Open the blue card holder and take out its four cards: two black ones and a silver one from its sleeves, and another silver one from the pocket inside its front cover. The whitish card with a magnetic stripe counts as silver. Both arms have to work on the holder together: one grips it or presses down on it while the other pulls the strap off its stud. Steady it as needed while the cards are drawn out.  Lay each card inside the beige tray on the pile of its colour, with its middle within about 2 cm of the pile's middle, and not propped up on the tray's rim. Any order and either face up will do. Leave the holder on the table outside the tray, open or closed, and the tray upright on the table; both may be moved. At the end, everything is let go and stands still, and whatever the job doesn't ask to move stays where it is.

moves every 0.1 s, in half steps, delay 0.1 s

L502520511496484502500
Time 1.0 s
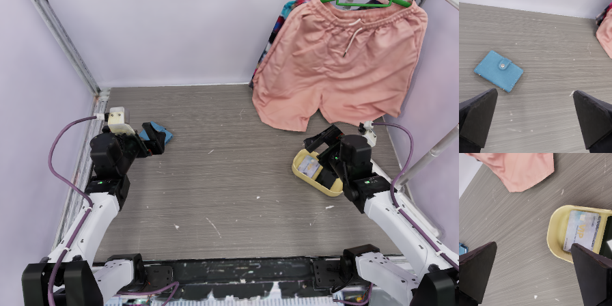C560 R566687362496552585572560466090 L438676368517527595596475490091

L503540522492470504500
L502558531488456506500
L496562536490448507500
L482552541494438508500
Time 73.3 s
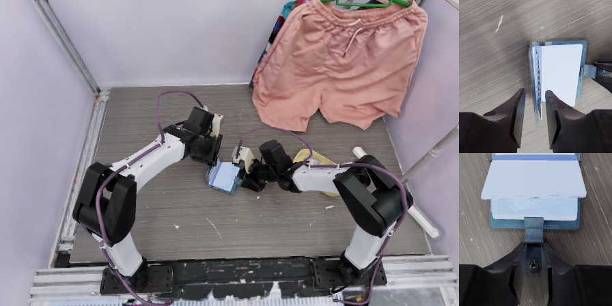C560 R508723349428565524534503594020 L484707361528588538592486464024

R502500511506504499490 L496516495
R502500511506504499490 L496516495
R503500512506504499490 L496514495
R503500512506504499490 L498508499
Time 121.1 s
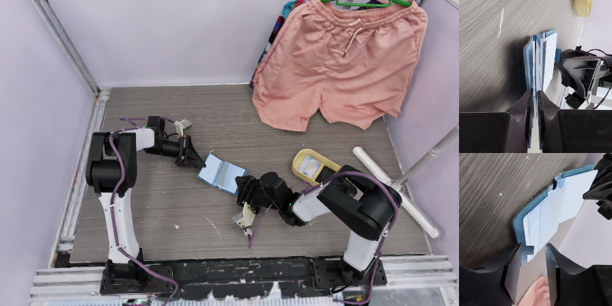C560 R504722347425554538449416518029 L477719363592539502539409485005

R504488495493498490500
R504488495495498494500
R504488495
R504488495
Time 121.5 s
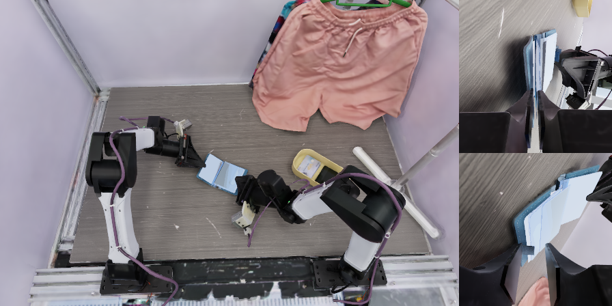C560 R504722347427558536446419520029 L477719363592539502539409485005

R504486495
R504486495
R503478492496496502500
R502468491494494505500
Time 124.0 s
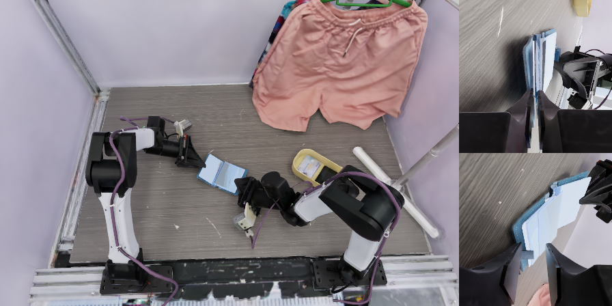C560 R503721344421552532453415522030 L477719363592539502539409486005

R470460503510492517500
R470460503510492517500
R472460504511492515500
R476462505509494514500
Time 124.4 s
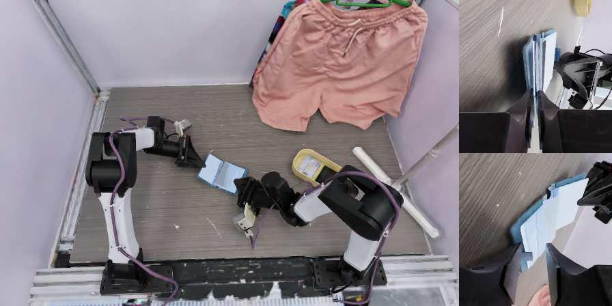C560 R502721343419551530454414521030 L477719363592539502539409486005

R487464515512500511500
R487464515510500510500
R488466513510500510500
R489468512510500510500
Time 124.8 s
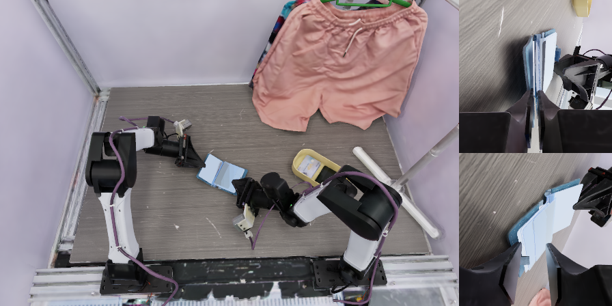C560 R501720343418549530456413520031 L476719363592539502539409486005

R493478510508500506500
R504494505
R512510501498504493500
R513514499496504492500
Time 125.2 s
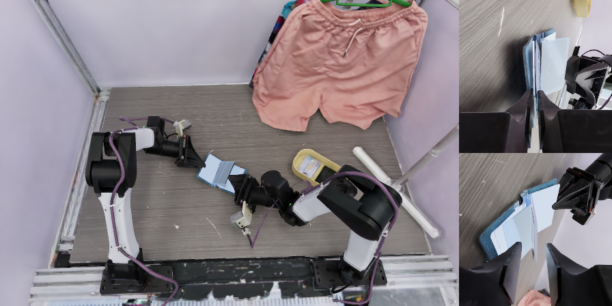C560 R498714344414541531461409515031 L477718363592539502539409486005

R513514499496504492500
R512514501498504493500
R512512501499504494500
R509510502
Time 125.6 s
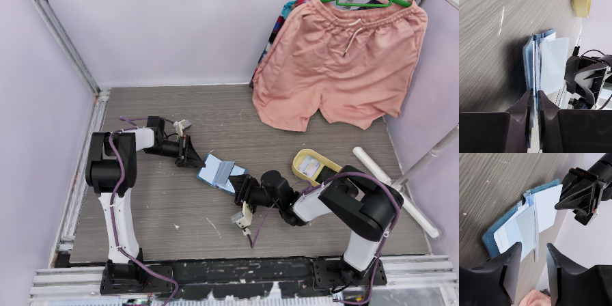C560 R498715344415543530460410516031 L477718363592539502539409487005

R506508502
R504506501
R503504500
R504504498
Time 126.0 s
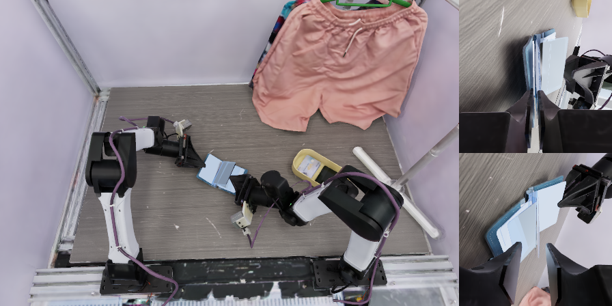C560 R499716345416544532459410517031 L477718363592539502539409487005

R502504497
R502504497
R502504497
hold
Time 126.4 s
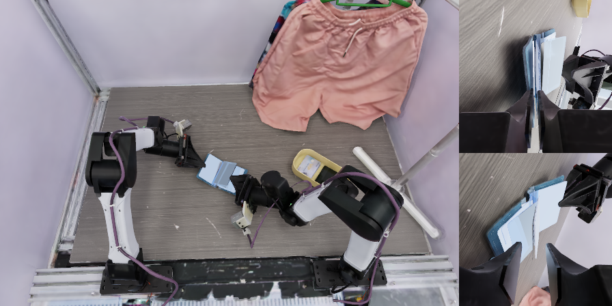C560 R499716345416544532459410517031 L477718363592539502539409487005

hold
hold
hold
hold
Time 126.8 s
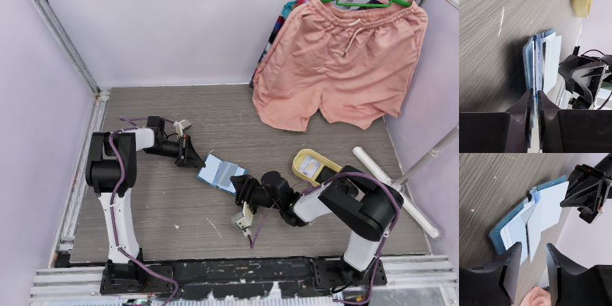C560 R499716344416545532459411517031 L477718363592539502539409487005

hold
hold
hold
hold
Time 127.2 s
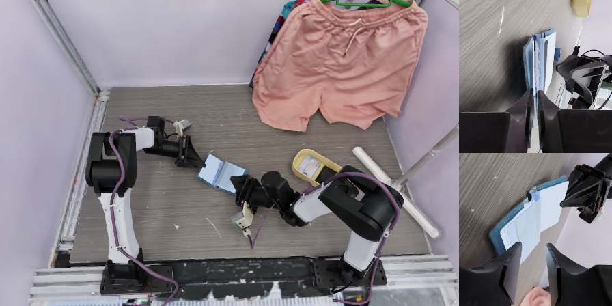C560 R499716344416545532459411517031 L477718363592539502539409487005

hold
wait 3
R494504501
R490508503500500503500
R486512505502500504500
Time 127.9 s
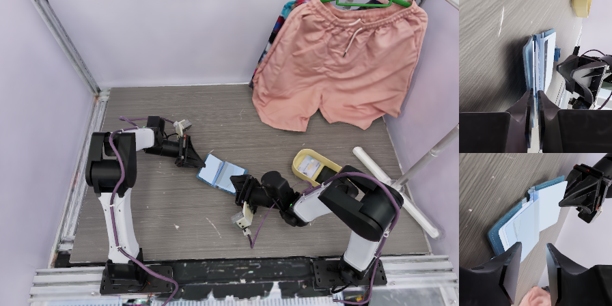C560 R499716344416544532459410517031 L477718363592539502539409487005

R482516507504500505500
R479510509
R476500512
R473490517504502505500
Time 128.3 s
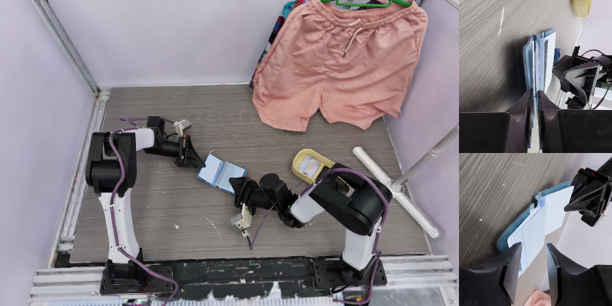C560 R498719344416544531459410516031 L477718363592539502539409487005

R471490519
R471494519
R470494518
R470486518
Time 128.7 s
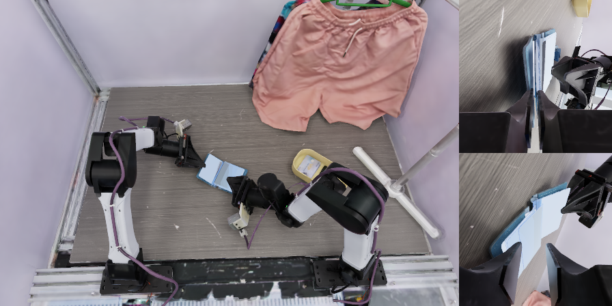C560 R496718345415542532460409514031 L476719363592539502539409486005

R478484513
R487486511
R488482509
R488480509
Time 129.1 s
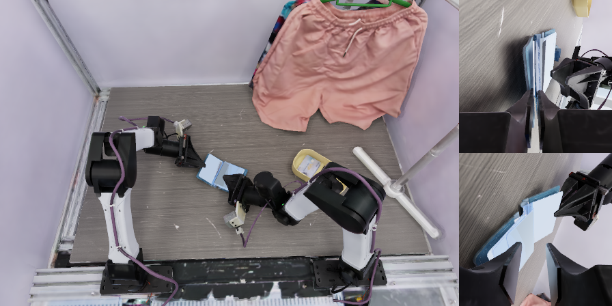C560 R493717346415542532461409513031 L476719363592539502539409486005

R488478509
R490478510
R492482511
R490480510
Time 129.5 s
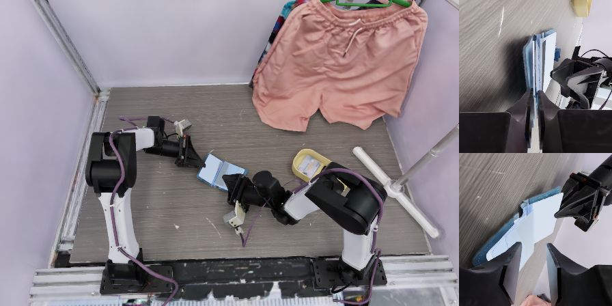C560 R493717346415543532460410514031 L476719363592539502539409486005

R490480510
R491480508
R496488505
hold
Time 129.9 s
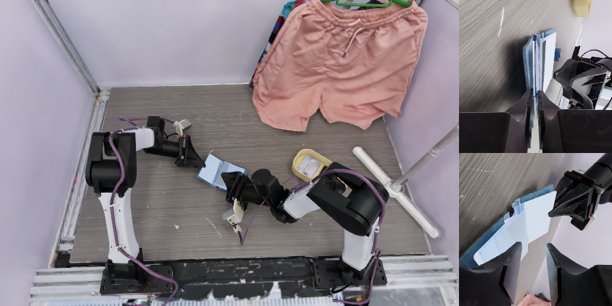C560 R492715347415541533461409514031 L476719363592539502539409486005

hold
hold
hold
hold
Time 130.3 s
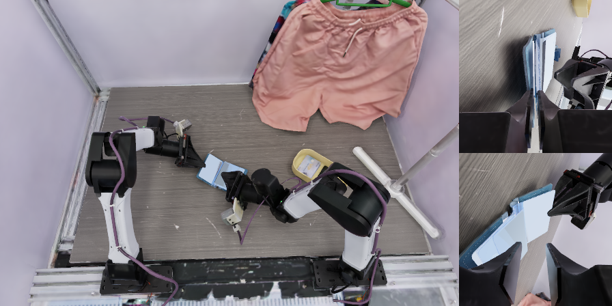C560 R492715347415541533461409515031 L476719363592539502539409486005

hold
R514504495
R526508492
R526508492
R533508489
R529502491
R531500491
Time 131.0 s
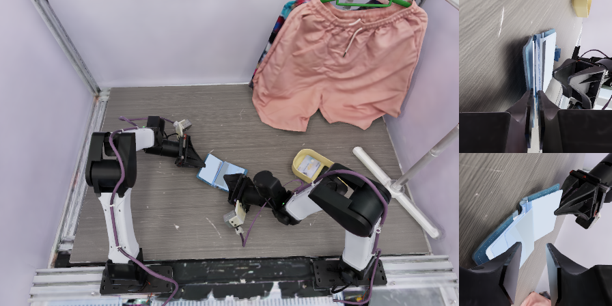C560 R494717346416543533460410516031 L476719363592539502539409486005

R526498492
R516502492503496502500
R509508494503494502500
R506512495503494502500
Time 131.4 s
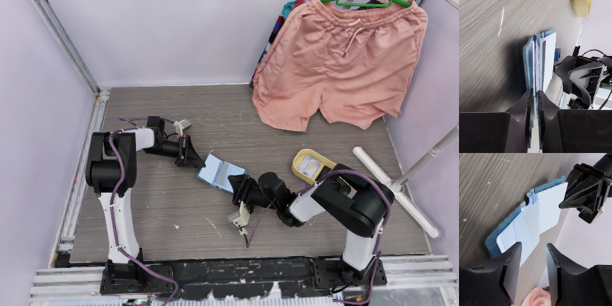C560 R497717346416543534461410517031 L476719363592539502539409486005

R508522493
R509526492
R510530490
R510526490
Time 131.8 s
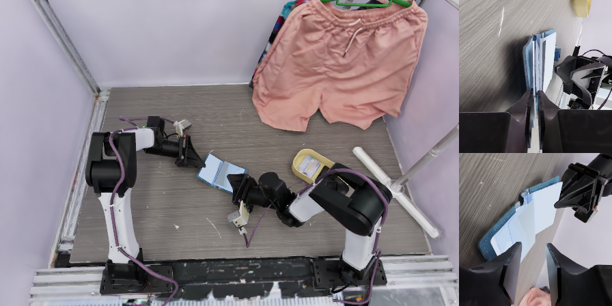C560 R497716346415540534463408515031 L476719363592539502539409486005

R510522490
R510524490
R512526491
R510524490
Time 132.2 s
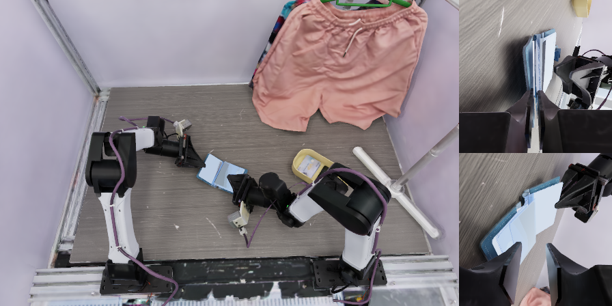C560 R497717346415540534463408515031 L476719363592539502539409486005

R506514495
hold
hold
hold
